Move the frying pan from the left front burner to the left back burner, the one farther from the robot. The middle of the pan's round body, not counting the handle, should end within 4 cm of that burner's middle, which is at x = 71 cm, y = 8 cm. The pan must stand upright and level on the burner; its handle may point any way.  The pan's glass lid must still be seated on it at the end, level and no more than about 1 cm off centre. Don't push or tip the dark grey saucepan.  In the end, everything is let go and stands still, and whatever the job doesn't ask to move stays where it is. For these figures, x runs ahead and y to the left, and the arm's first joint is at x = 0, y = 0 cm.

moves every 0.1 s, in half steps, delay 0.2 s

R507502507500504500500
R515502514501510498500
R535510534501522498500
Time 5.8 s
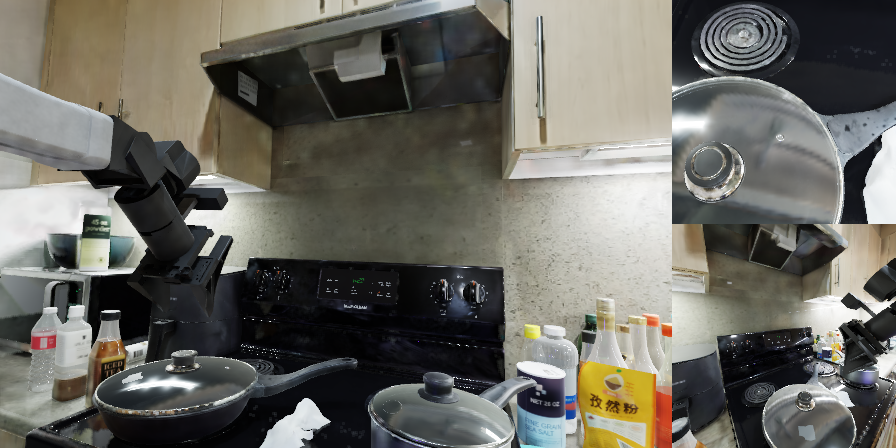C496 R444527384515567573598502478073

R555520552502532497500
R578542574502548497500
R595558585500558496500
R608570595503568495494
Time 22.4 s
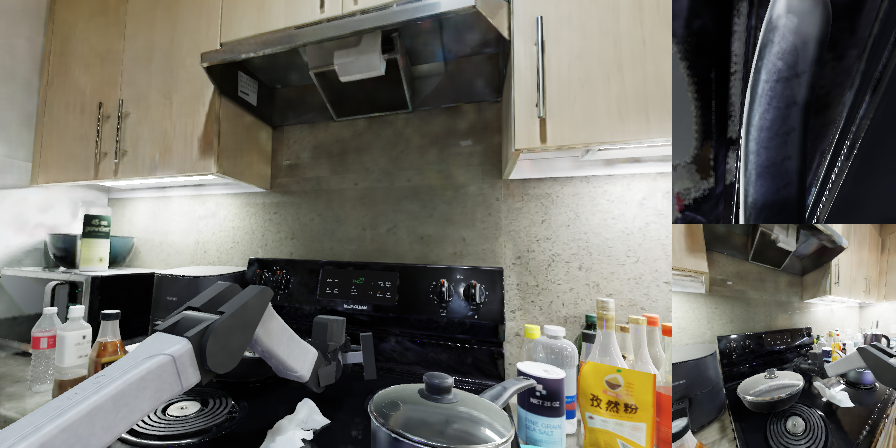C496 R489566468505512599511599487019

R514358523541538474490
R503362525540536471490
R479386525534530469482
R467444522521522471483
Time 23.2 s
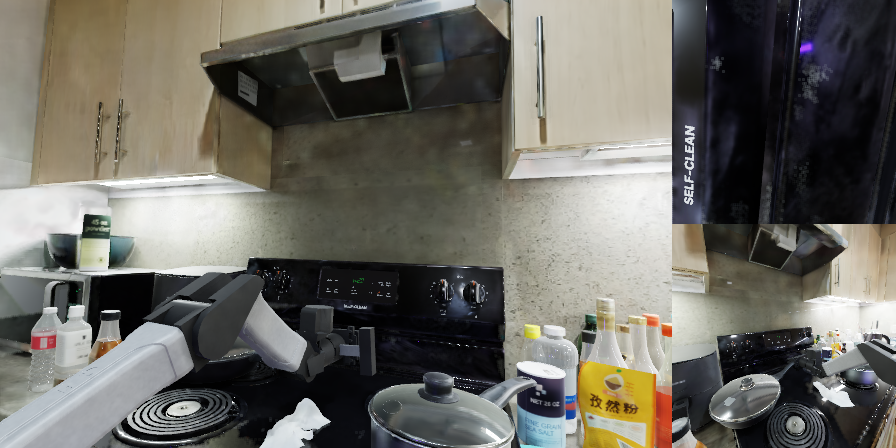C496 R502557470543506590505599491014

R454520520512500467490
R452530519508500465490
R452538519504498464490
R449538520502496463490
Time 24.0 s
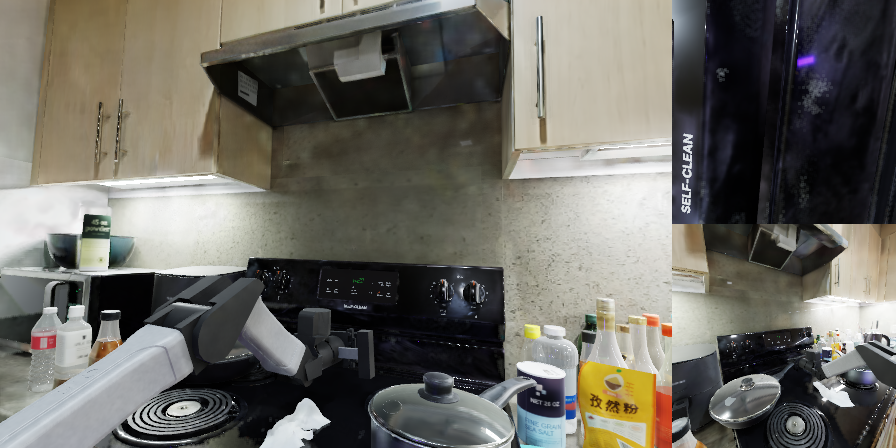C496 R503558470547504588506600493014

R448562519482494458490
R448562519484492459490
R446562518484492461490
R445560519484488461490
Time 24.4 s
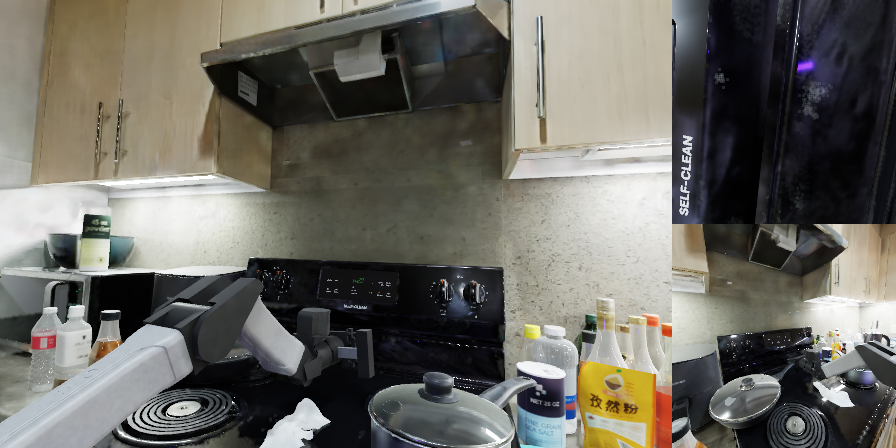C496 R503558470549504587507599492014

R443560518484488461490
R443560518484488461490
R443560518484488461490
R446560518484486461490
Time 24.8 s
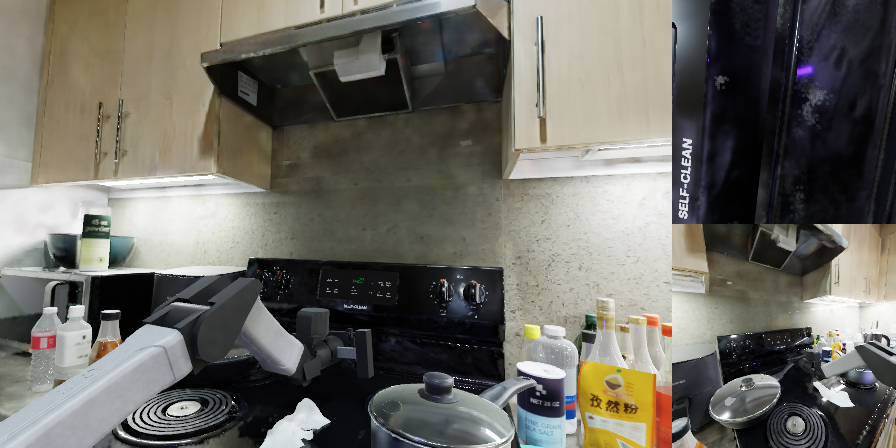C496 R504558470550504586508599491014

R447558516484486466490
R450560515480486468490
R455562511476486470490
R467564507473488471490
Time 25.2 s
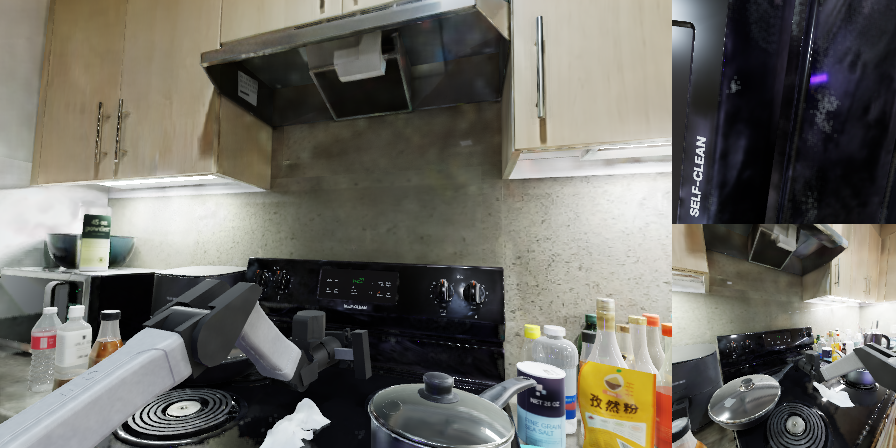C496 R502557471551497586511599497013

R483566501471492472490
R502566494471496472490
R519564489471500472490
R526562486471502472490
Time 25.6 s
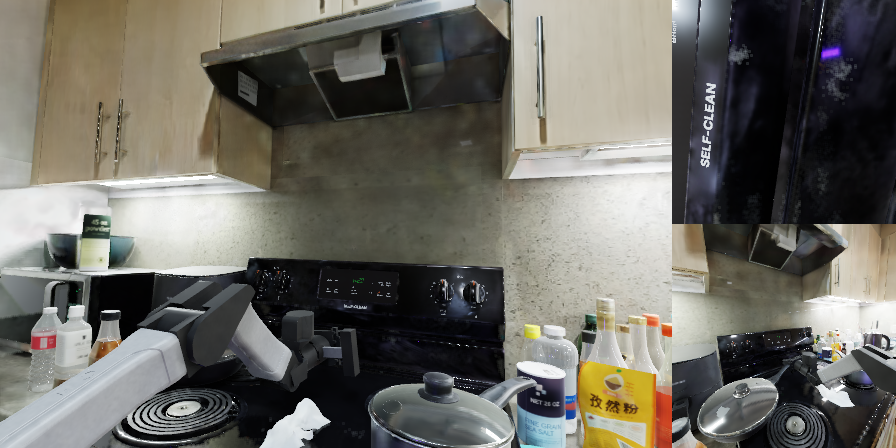C496 R494557474545496589512599499013

R526564486471502472490
R525562487471502472490
R526562486471502472490
R526562486471502472490
R526564486471502472490
R526564486471502472490
R500500500500500500490
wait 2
R506502499
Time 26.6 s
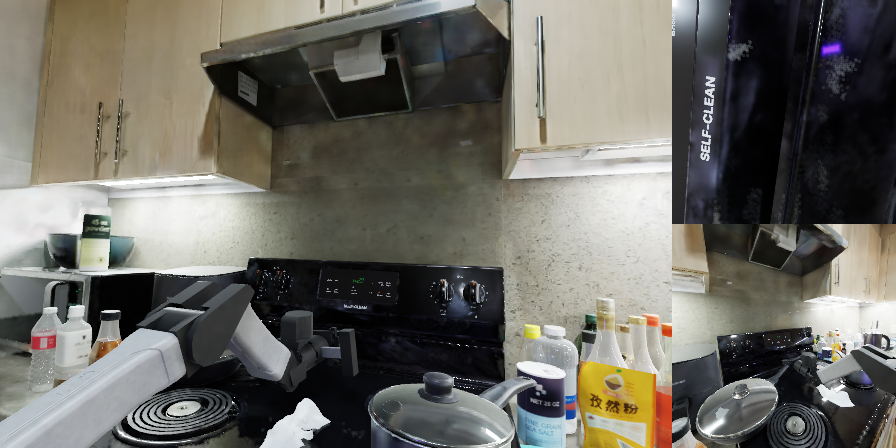C496 R494557474545495589511599499013

R509502497496502495490
R512502496496502495490
R512502496496502495490
R512502496496502495540
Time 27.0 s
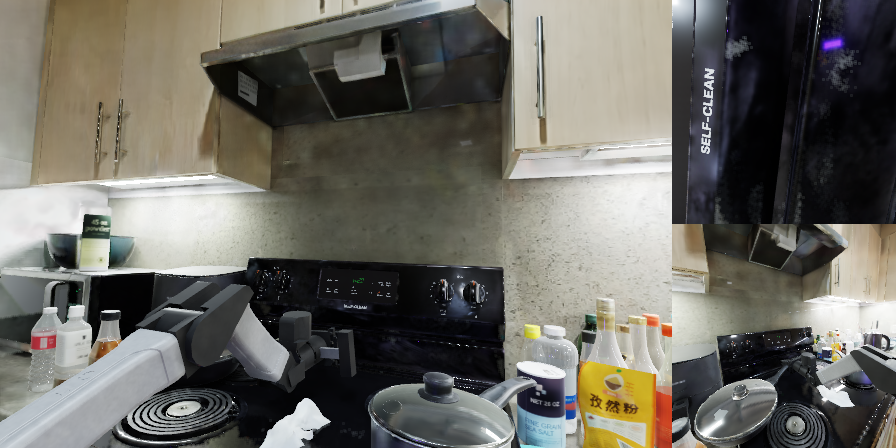C496 R492557475545495589510599500013

R512502496496502495540
R512502496498504496540
R526478493502508497521
R537456491509510497500
R537454491509510497500
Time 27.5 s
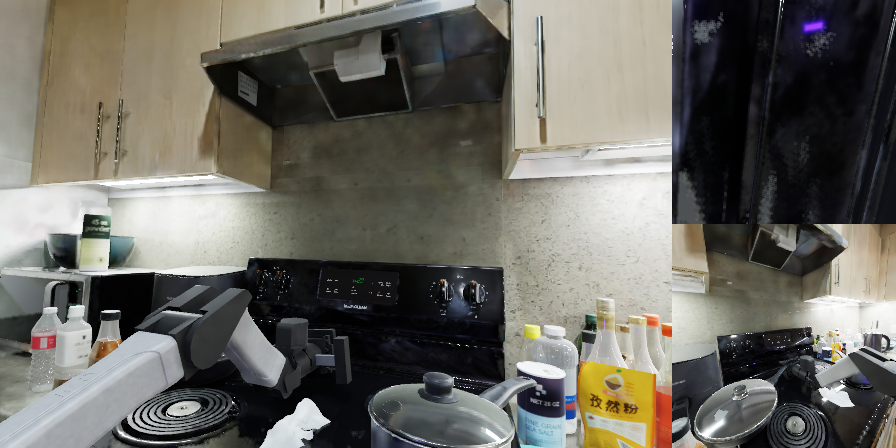C496 R488563476541500591511599495058

R533454493509510497500
R528456494509508497500
R525456495509508497500
R525456495509508497500
R524458496509506497500
R519458496508506498500
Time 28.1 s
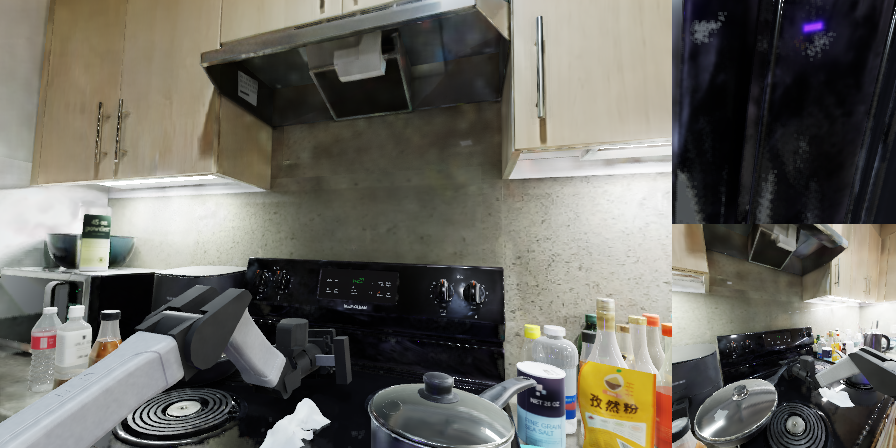C496 R489563475541500591511599494058

R513460499508504498500
R503462502508502498500
R494464506508500498500
R486466507507496497500
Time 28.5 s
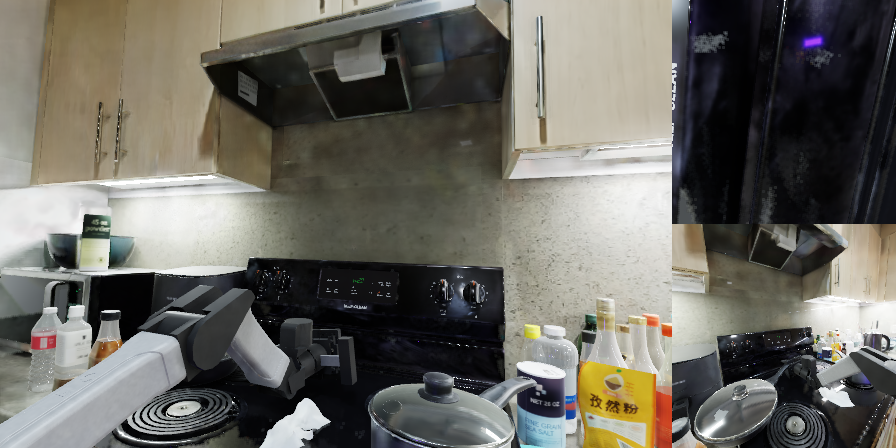C496 R494563474545500589511599494059

R483468508507496497500
R487474506506496499500
R487484506
R486494503
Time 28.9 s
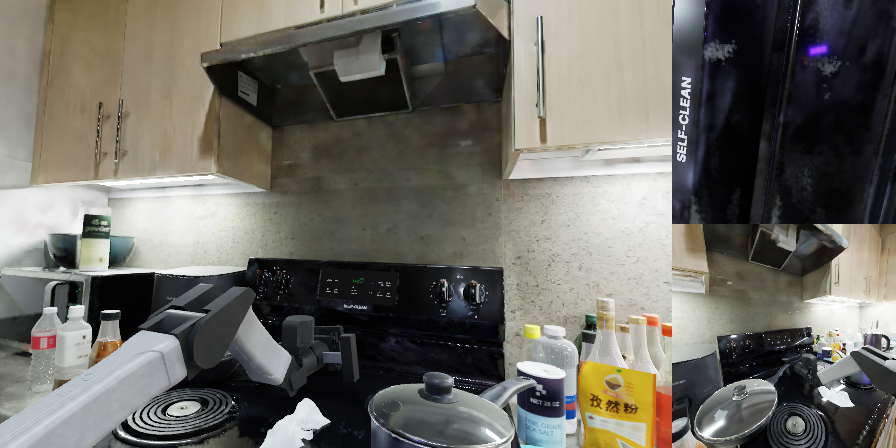C496 R494560474546498589512599496059

R486504503
R488506504
R490506501
R496506500
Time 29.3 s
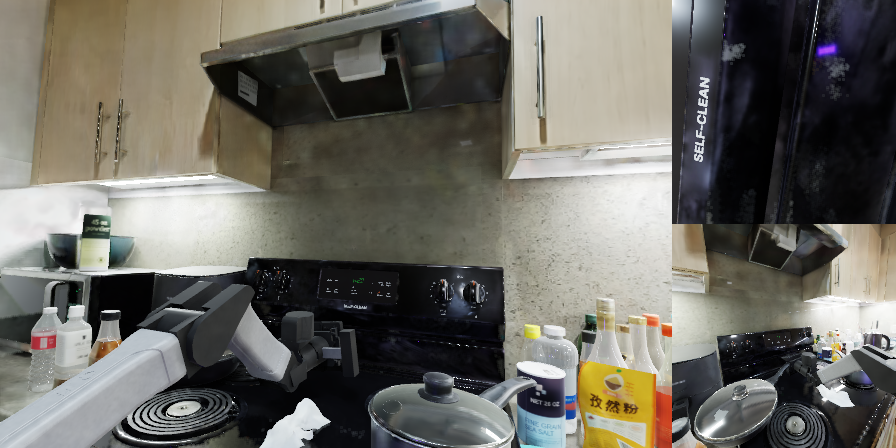C496 R494558475545497589513599497059

R498506499
R501506498
R501508498
R501508498
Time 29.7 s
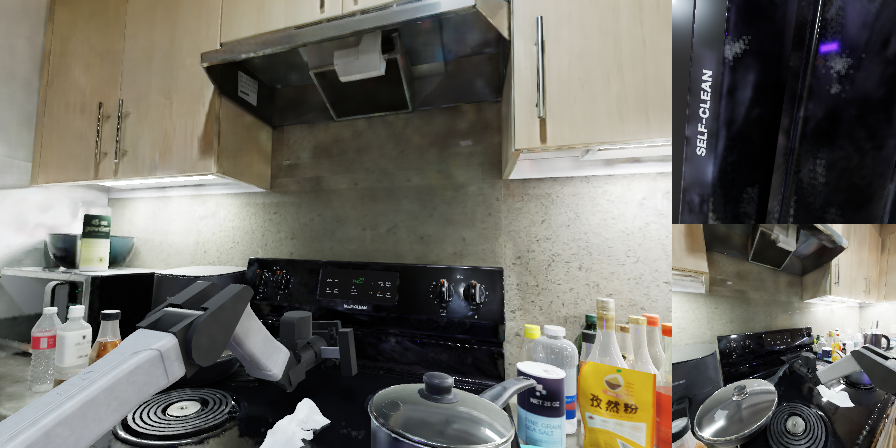C496 R493557475545496589513599498059

R501508498
R501508498
R501510498
R501510498
R501510498
R487510494496496500500
R470512491491490499500
R450516489485486493500
R432508494484482485500
R415502503485476479500
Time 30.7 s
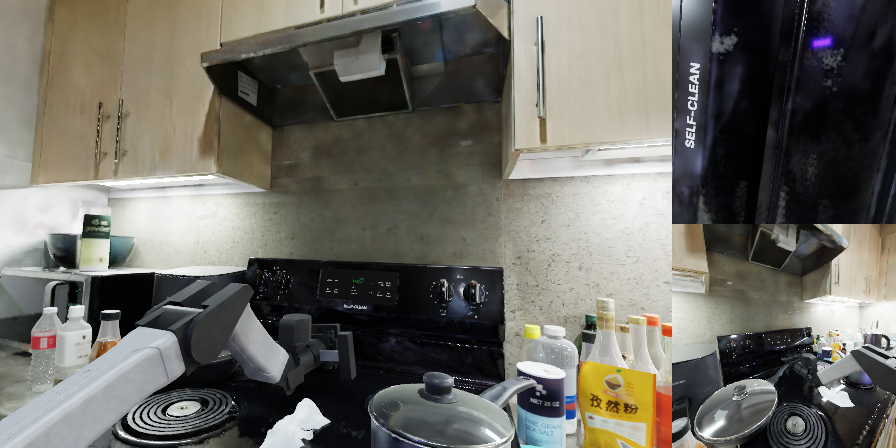C496 R491560473543499590512599495059

R404504509485474476500
R405512510487476480500
R418520509488480482500
R435522506490484486500
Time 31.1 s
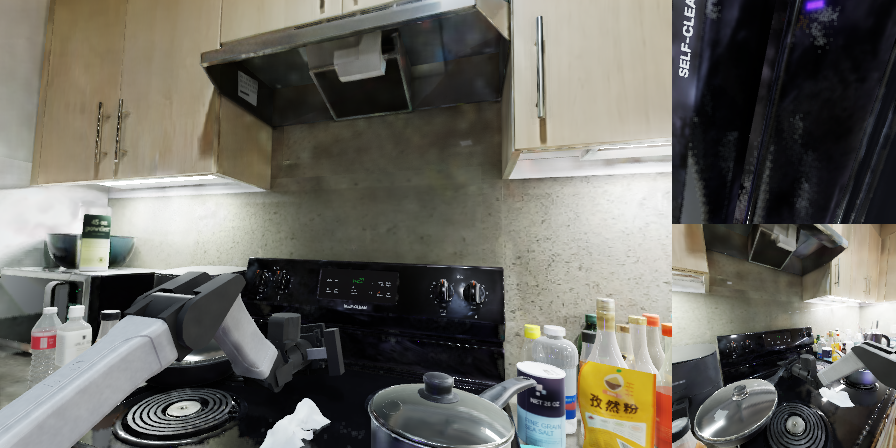C496 R478562474532503595519598490059

R450518504492488490493
R463514502493492493493
R469510504496494495500
R472510503496494495500
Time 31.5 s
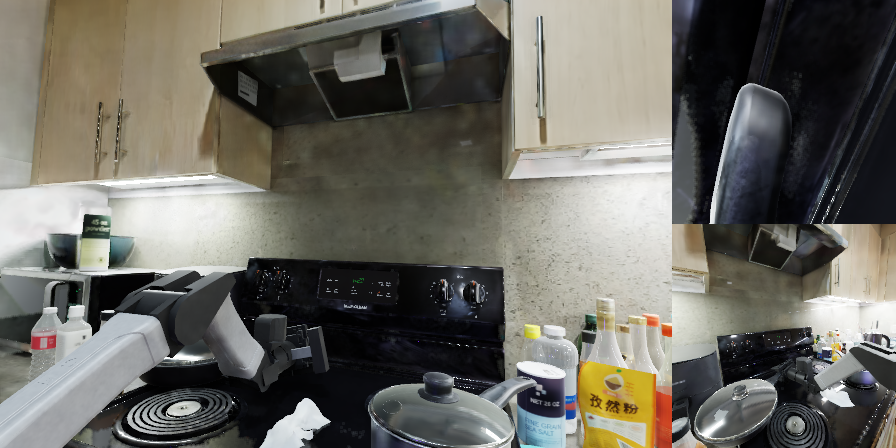C496 R469565475525506597523597488047

R475510503496494495500
R476510501495494497495
R477512502495496497495
R475514503497496498500
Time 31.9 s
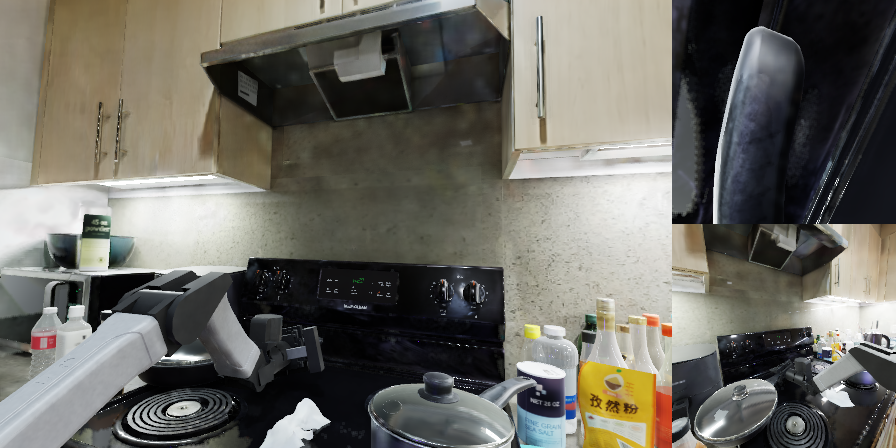C496 R466565475523506597523597488051

R477512502
R480512501
R486514500
R491514499497500498460
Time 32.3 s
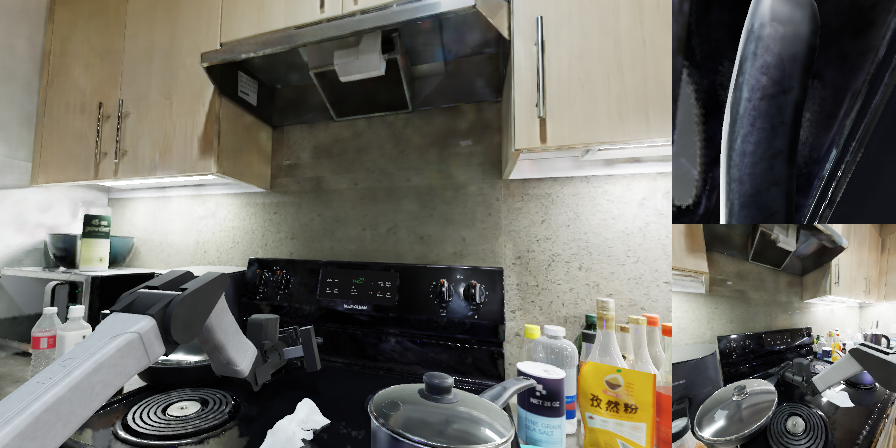C496 R463565476522506597524597489045

R494514498497500498460
R494512498497500498467
R494514498497500505480
R496514500496500509482
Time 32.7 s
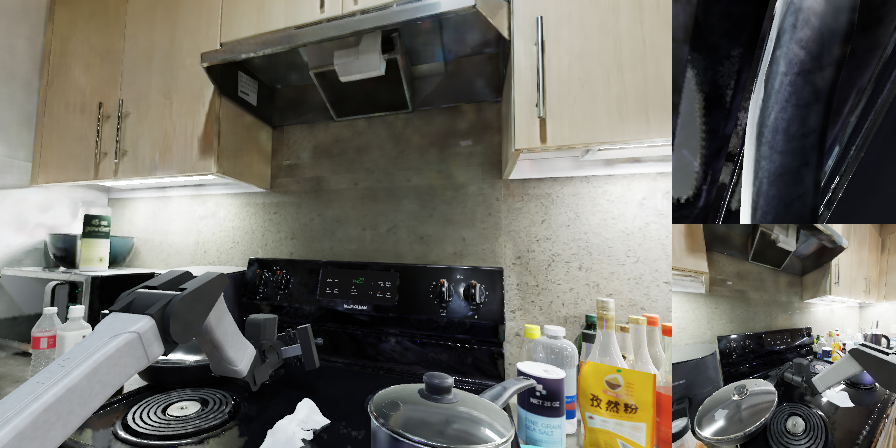C496 R463565476521505598529595489019

R496514500495500511482
R496514500495502511482
R496514500495502511490
R496514500495500511490
R494514498495500511490
R494512498495500508490
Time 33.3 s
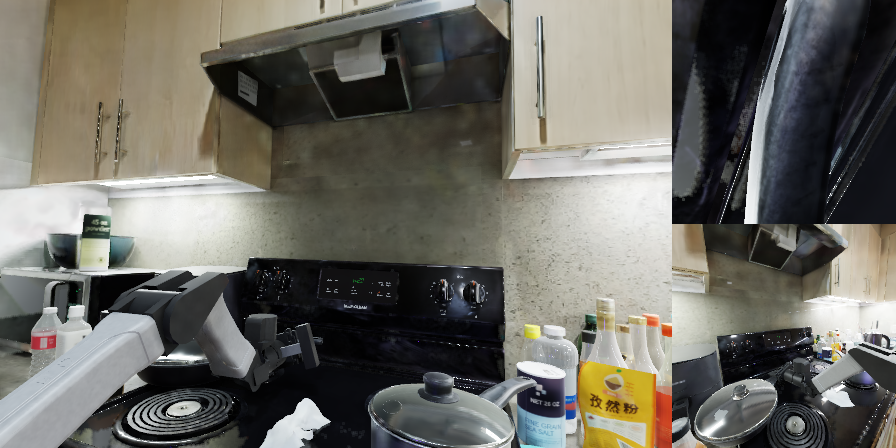C496 R463565476521504598529595489019

R496510500496500507490
R494508501497498505490
R494506501
R494504501
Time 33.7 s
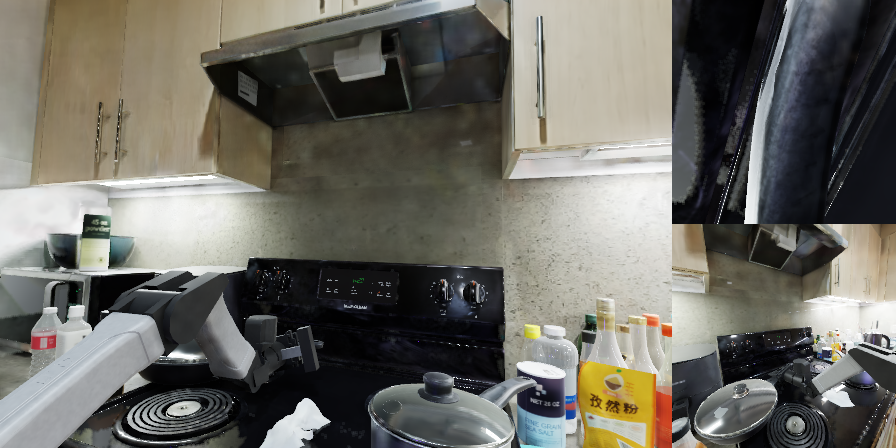C496 R463566476522506597526596488019

R494502501
R494502501
R494502501
R494500501
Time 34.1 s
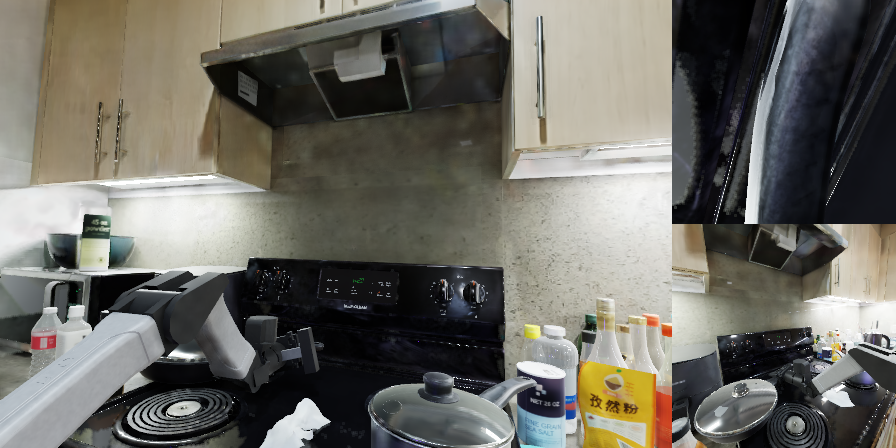C496 R463567476522507597524596488019

R496500502
R494502501
R494500501
R496502502
R496500502
R496500502
R500494500
R505488496503500499490
R517484492504502500490
R532480487506504502490
R552478481508508503490
R570478476509510501490
R592478476511514502490
R612476474512518500490
R634474479513524499490
R654472482514530497490
R640470485515530495490
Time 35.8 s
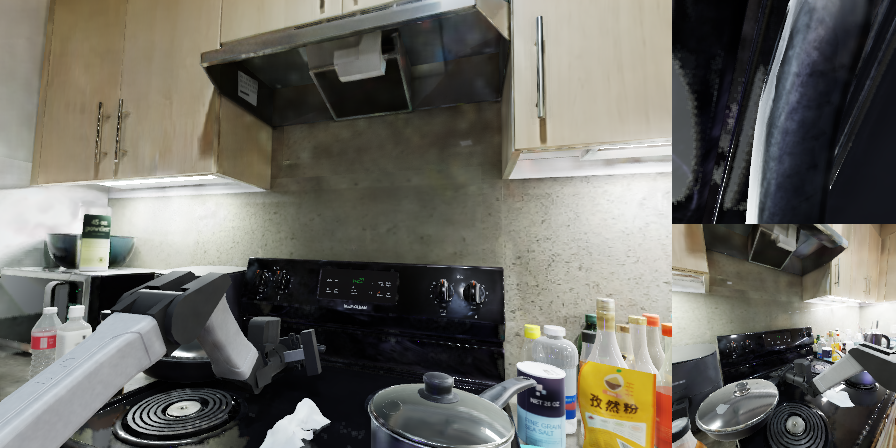C496 R465567475520508598522597488018

R625468487516528494490
R622468491516530494490
R620468499519528493490
R619468500519528493490
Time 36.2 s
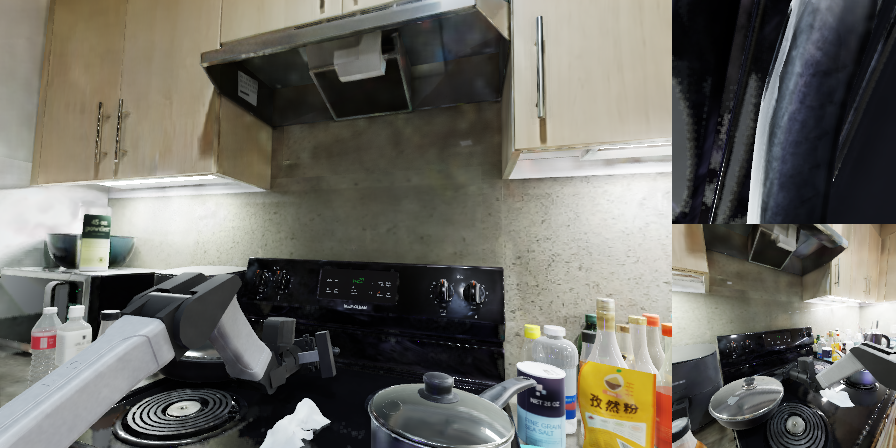C496 R473568474523510597521597485018

R621474497517530492490
R620478491514530493490
R615482491513530491490
R614482490513530491490
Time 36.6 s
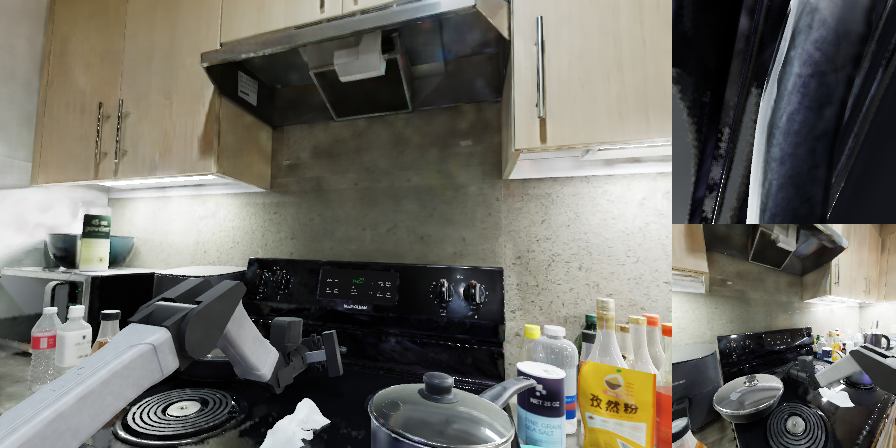C496 R478567476525508596521597486018

R612488489511530490490
R610492488509532489490
R608494484509532489490
R605498482508530488490
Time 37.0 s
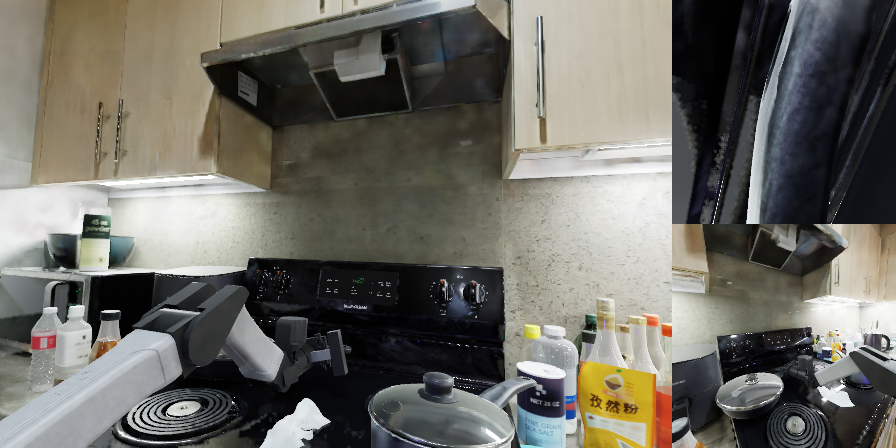C496 R480567477526508596521597486018

R603502481507530485490
R601502479507530485490
R601502479506530487490
R601502479506530487490
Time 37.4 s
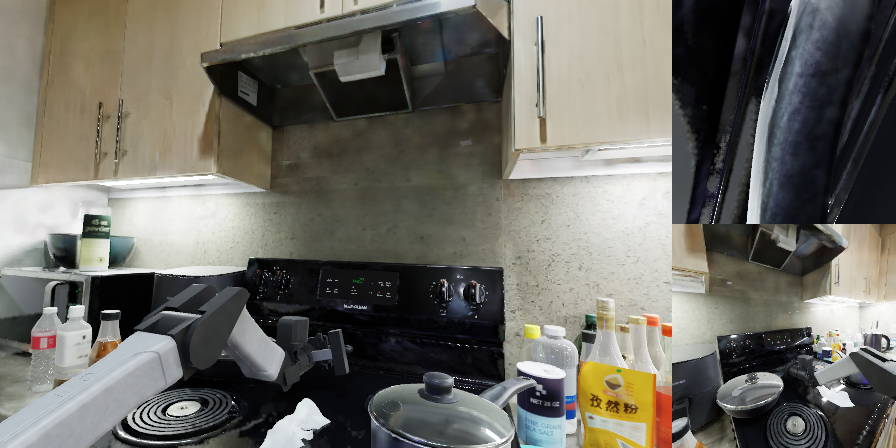C496 R481567478526508596522597486018

R601502479506530487490
R601502479506530487490
R601504479508530488490
R594504480506530490490
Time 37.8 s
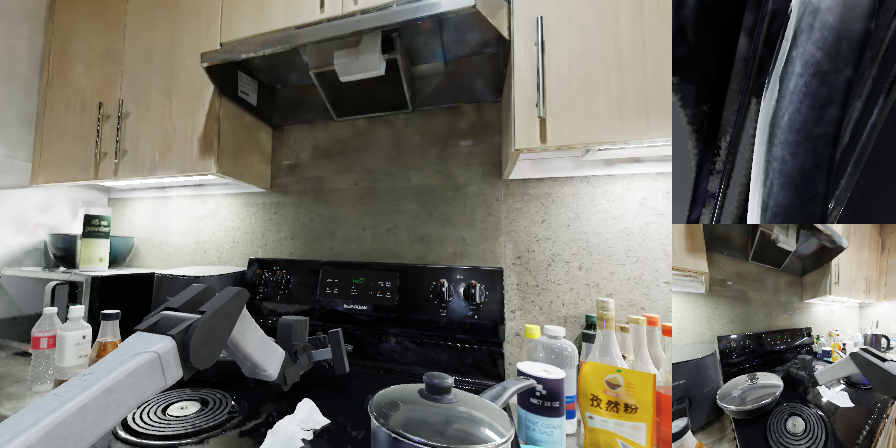C496 R481567478526508596523596486018

R582506479505528492490
R559506483502522494490
R531508492500514496490
R500508500
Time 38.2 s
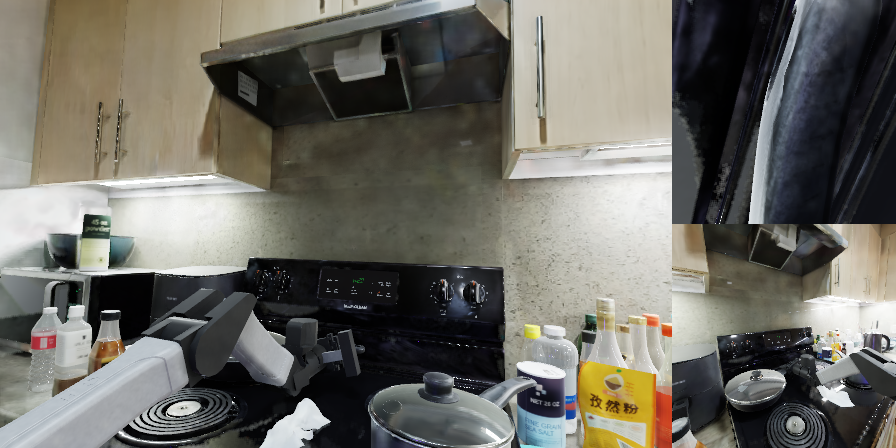C496 R494567475537504593525596486018

R476508508
R464506512498490499490
R467506510497490498490
R470506509497492498490
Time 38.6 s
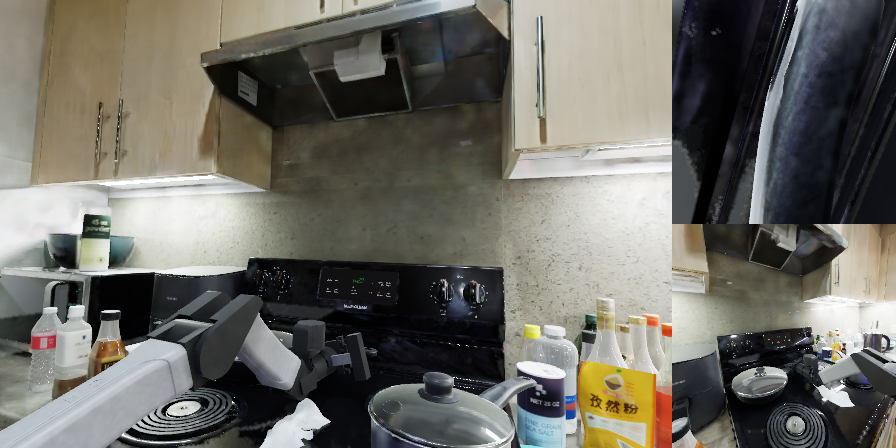C496 R499567474543503590524596485017

R470506509498492499490
R471506508498492499490
R473506509498492499490
R473506509498492499490
R474506507498492499490
R477506506497494501490
R480508506497494501490
R481508504496494502490
R483510504496496502490
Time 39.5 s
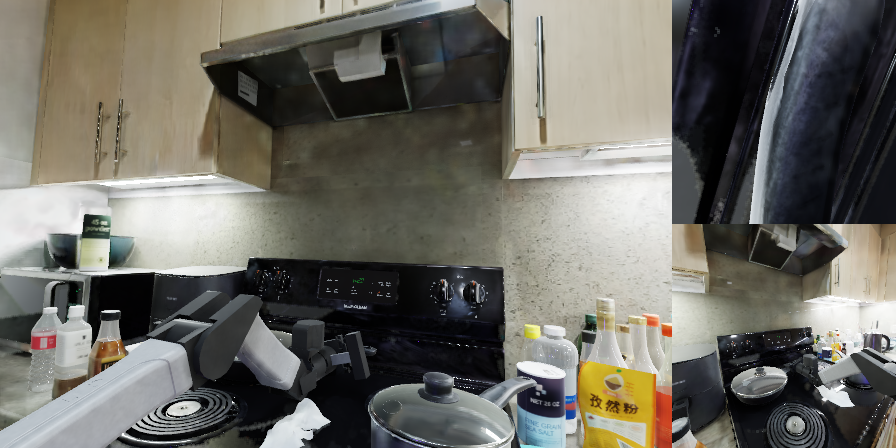C496 R498566474543502590526596486017

R489512502496496502490
R493512500495496504490
R496512500495496504490
R497512498495496504490
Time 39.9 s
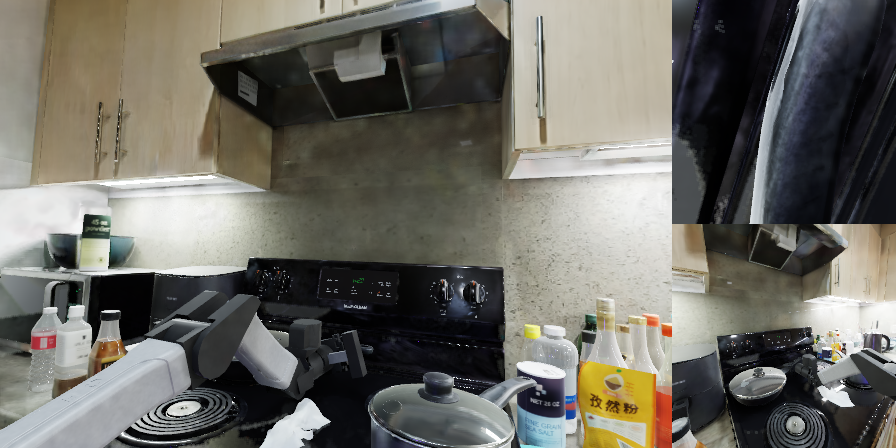C496 R496566475542501591527595486017

R496512500495496504490
R496512500497496505490
R496512500497496505490
R496512500495496504490
R496510500495496504490
R496510500
R498508499
R498508499
R498506499
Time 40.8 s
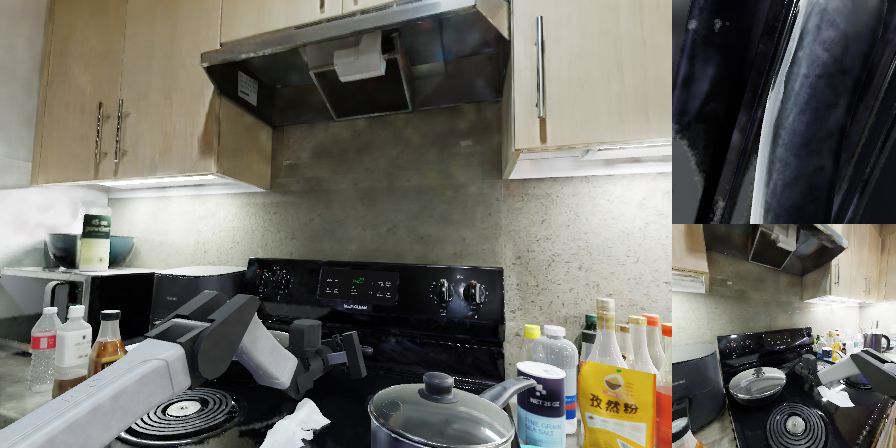C496 R496566475542502591525596486017

R501506498
R501506498
R501504498
R501504498498500499535
R501504498498500499535
R501504498498502499532
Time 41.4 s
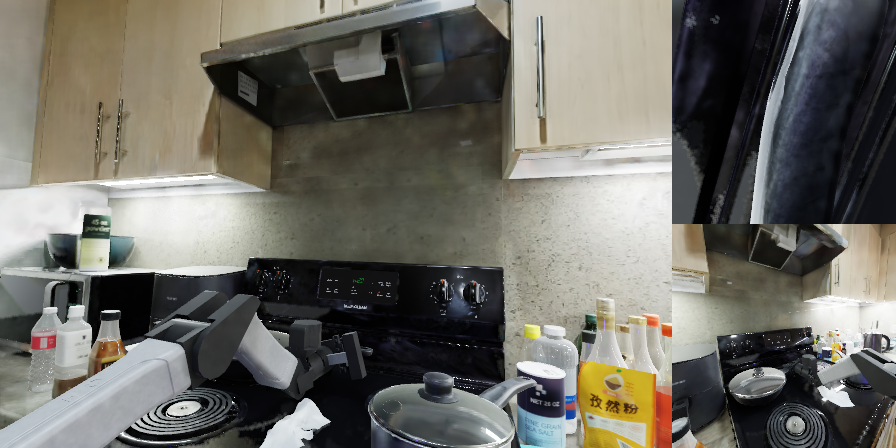C496 R496567475541503591525596486018

R519490496505510496511
R529482495509514494500
R527482496509514494500
R527482496509514494500
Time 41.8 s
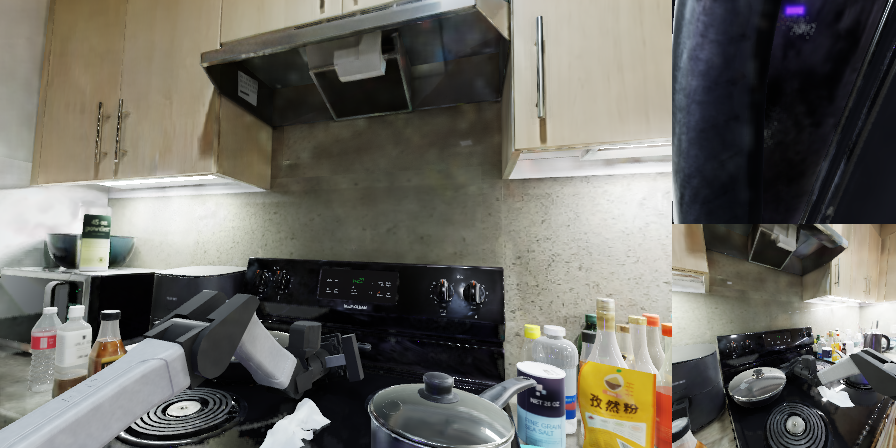C496 R492569475535508593523596483050

R525478487507514497508
R521474478504516500508
R516472460499516502508
R514474445492518502500
R512468434490520501500
R512460429491520499500
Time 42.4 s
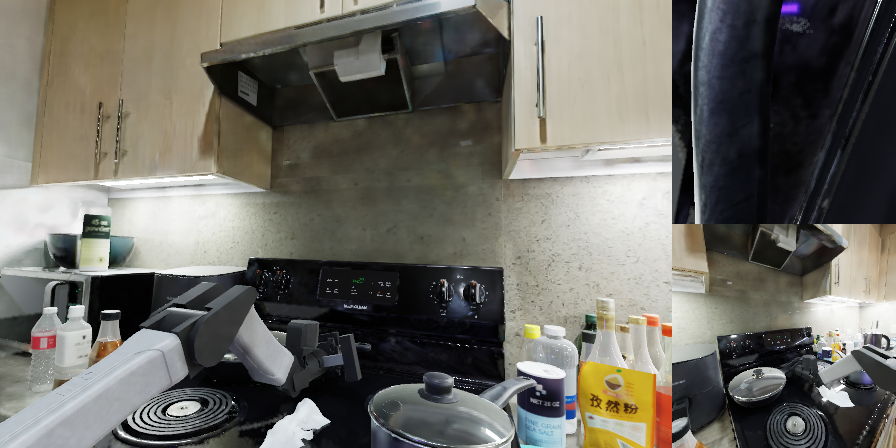C496 R490569472535511593521596480056

R513446428495520497500
R515436429498520492500
R523434453505520489500
R529424462509520487500
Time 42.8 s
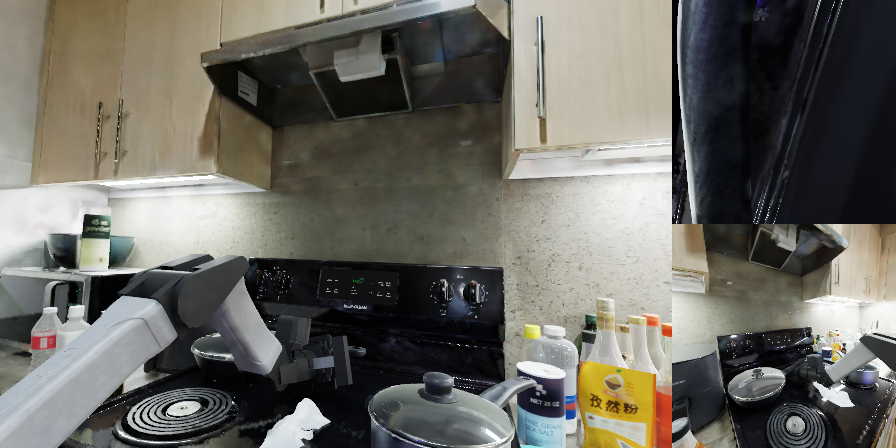C496 R485571460535524591514594470059

R533414464511520483500
R532402461512518484500
R536388466516518482500
R544378480523518479500
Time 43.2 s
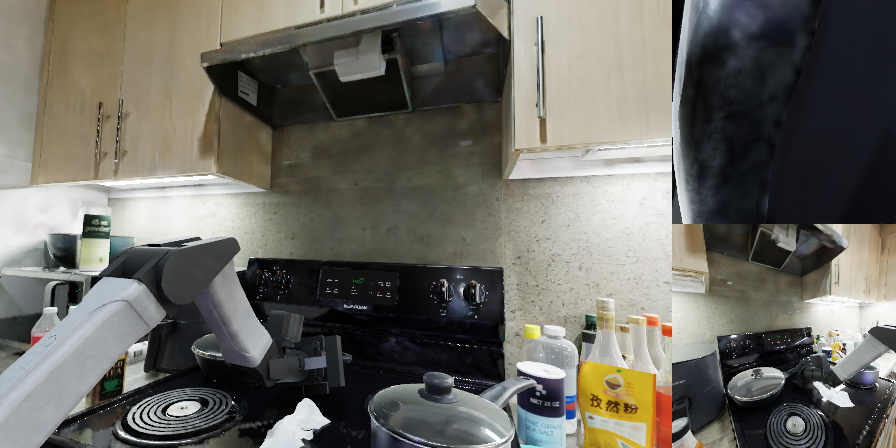C496 R481571453534530589511593464060

R548366488527518477500
R553368496530518476500
R555372500530520476500
R556380502530520476500
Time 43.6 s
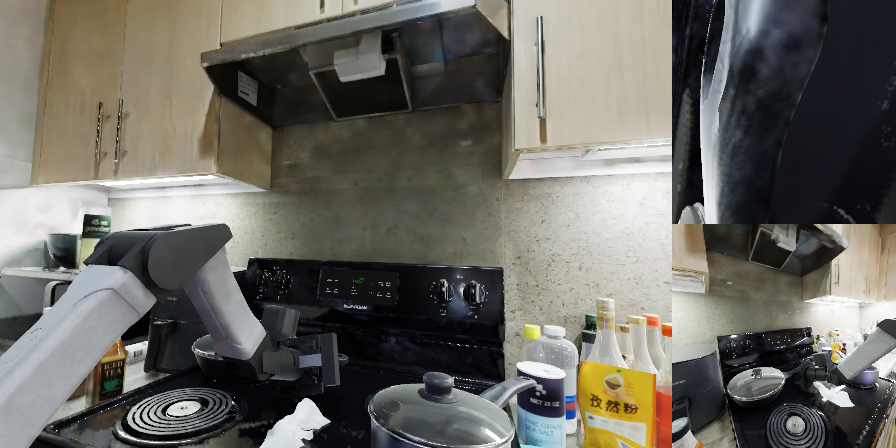C496 R479569449533534588510591461060

R557386503528520475500
R557388503527520477500
R556386505527518477500
R553392503528518478500
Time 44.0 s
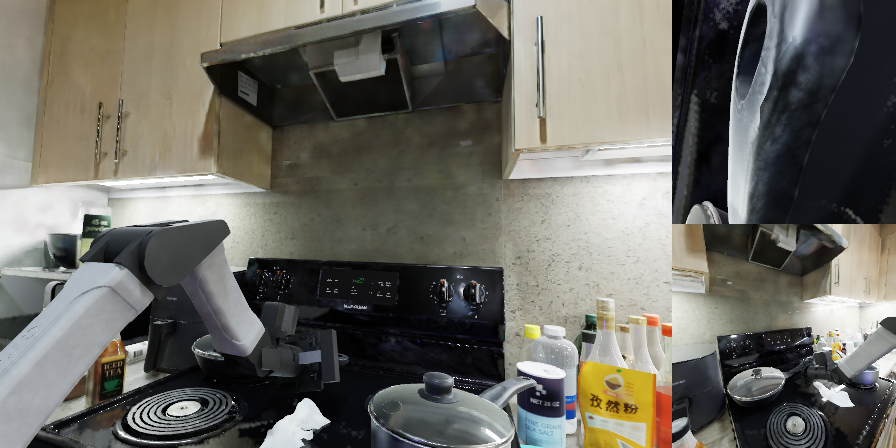C496 R479568449534533588511592461060

R544410505525516480500
R539436506521514485500
R532454506518510490500
R526452507520508491500
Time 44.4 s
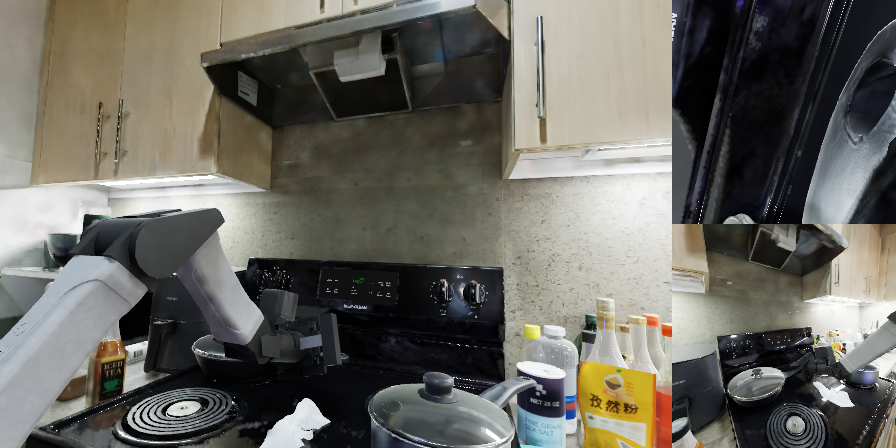C496 R481560449538528588515592464060

R518454509519504493500
R510458511516502494500
R501462513515500495500
R500464512515500495500
